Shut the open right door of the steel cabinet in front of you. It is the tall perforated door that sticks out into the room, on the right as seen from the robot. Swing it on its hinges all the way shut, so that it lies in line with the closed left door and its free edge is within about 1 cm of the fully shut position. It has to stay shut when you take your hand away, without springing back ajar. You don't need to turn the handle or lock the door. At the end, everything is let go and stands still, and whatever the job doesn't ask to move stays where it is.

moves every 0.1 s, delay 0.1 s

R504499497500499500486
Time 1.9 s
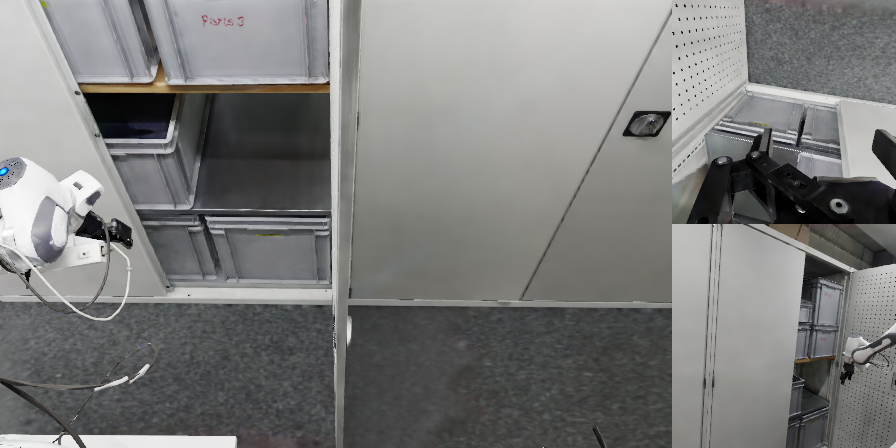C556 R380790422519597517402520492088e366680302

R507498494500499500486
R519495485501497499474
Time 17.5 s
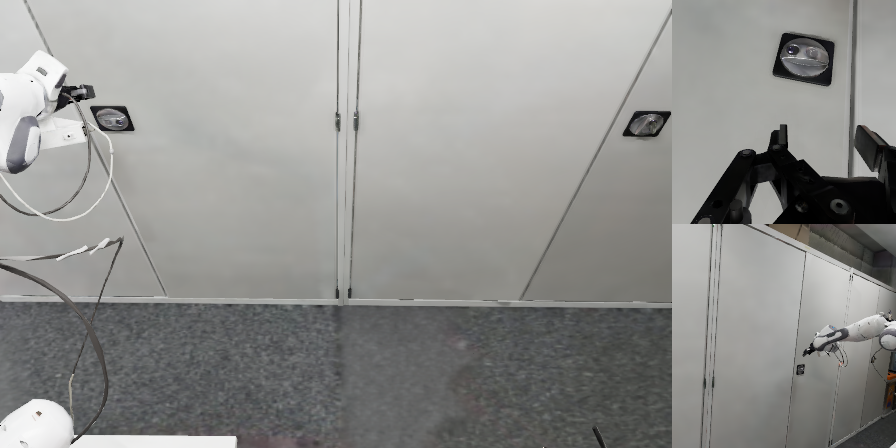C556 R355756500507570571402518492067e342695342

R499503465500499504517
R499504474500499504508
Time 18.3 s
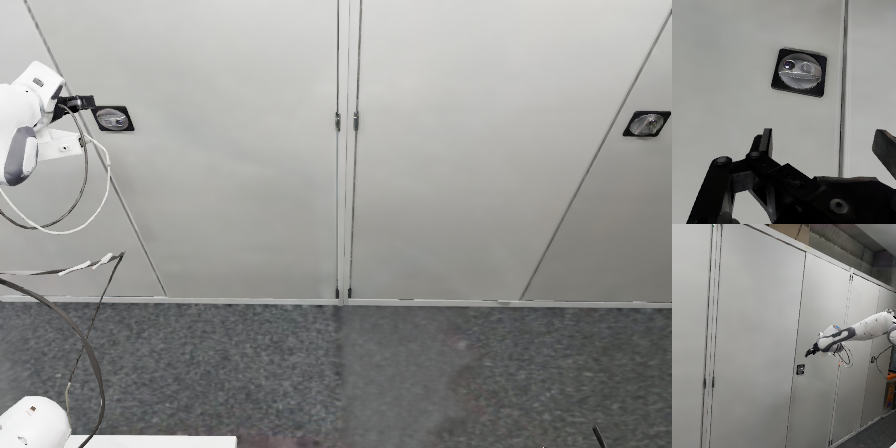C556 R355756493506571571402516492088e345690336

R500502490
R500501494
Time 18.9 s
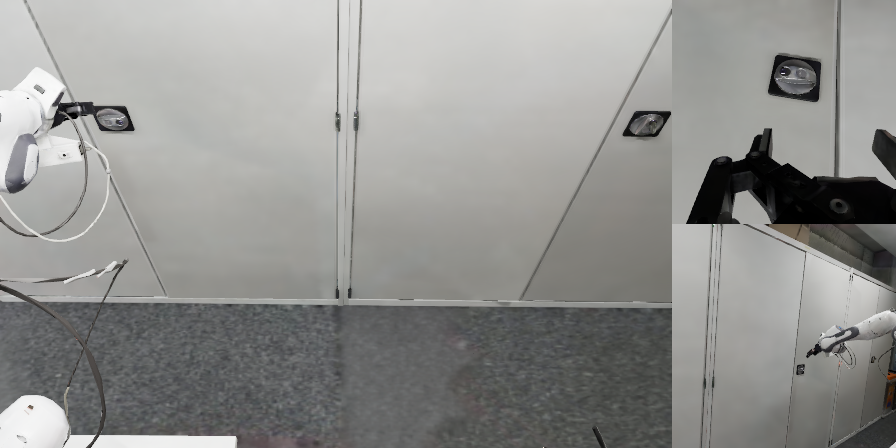C556 R355756490504571570401513492088e348688334

R500500503
R501500503
R501500503
R501500503
R501500503
R501500503
R501500503
R501500503
R501500503
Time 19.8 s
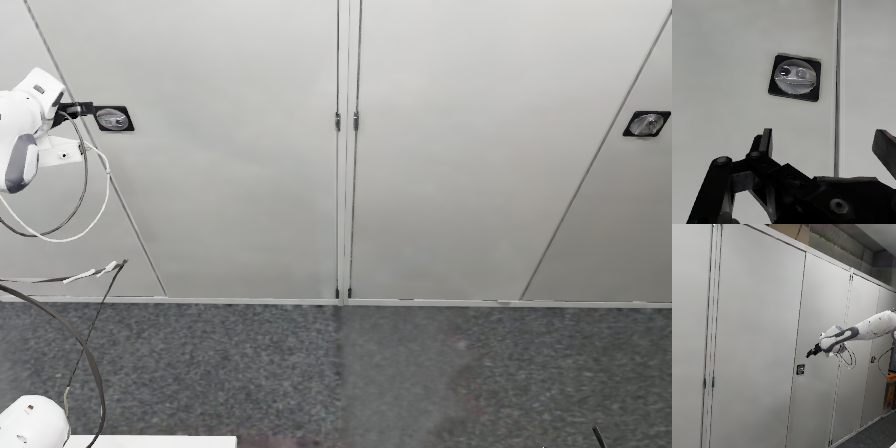C556 R355757490504571571401514492088e347689334

R501499502
R501499502
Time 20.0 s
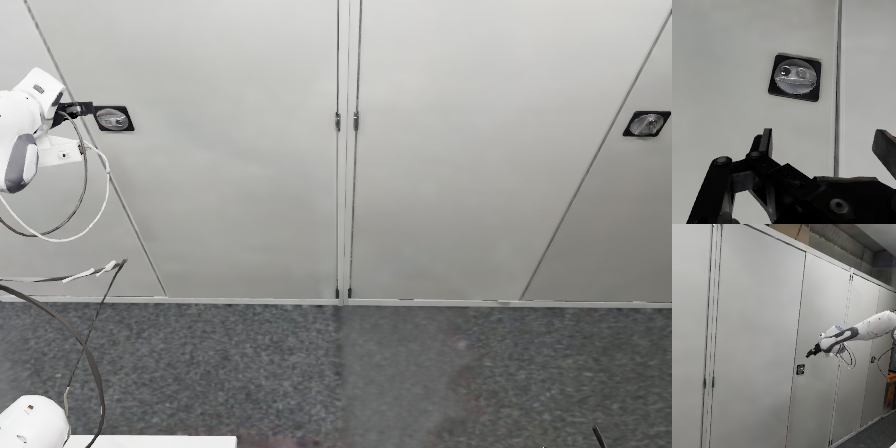C556 R355757490504571571401514492088e347689334

hold
hold
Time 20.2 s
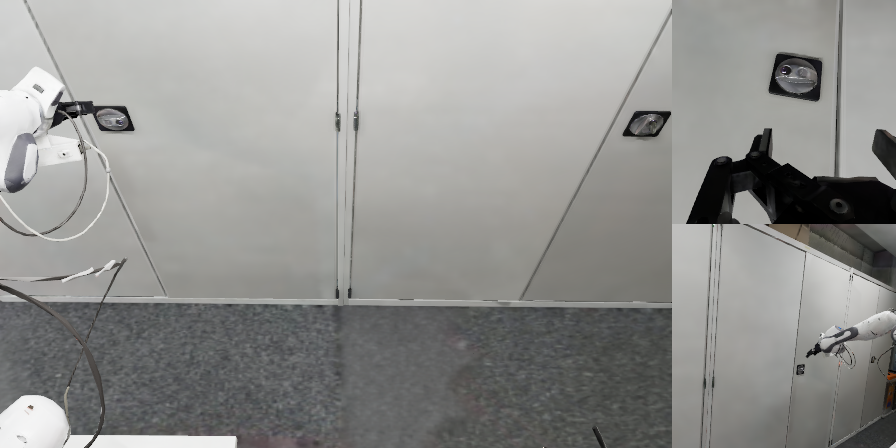C556 R355757490505571571401515492088e347689334

hold
hold
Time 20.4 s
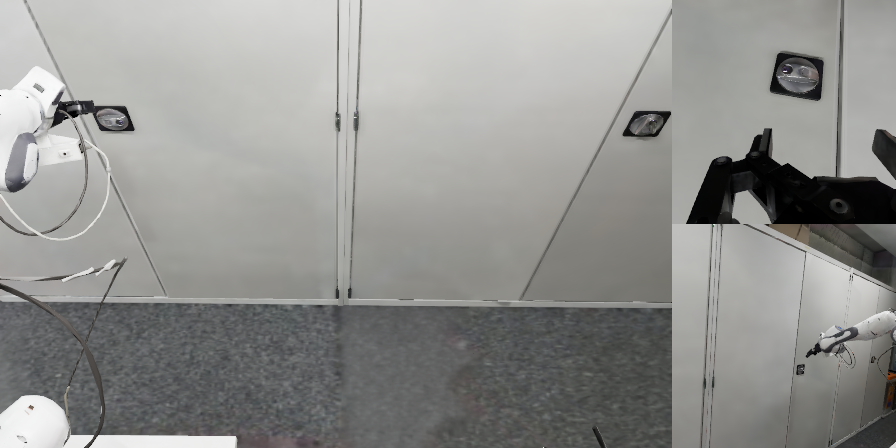C556 R355756491505570571401515492088e347689334

hold
hold
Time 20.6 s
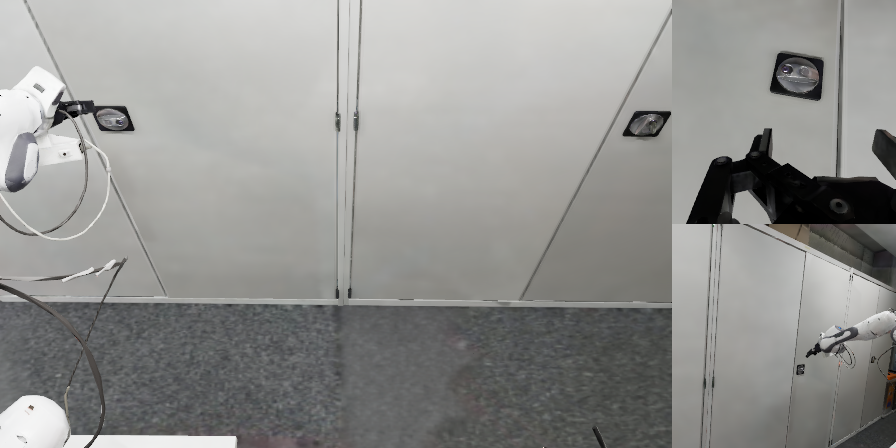C556 R355756491505570571401515492088e347689334

done
